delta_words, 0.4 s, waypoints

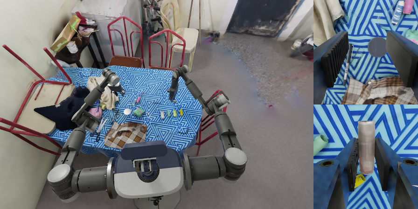R 109 1234 724, 0 100 -1, 53 1 85, 18. L -315 1128 711, 2 99 13, 99 -1 -11, 43. Camera 1322, -2 88 48, 100 2 0

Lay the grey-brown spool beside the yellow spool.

R right 36 down 19 near 41 tipnear 2 cw 21 tipleft 2 close 4 L right 0 open 2
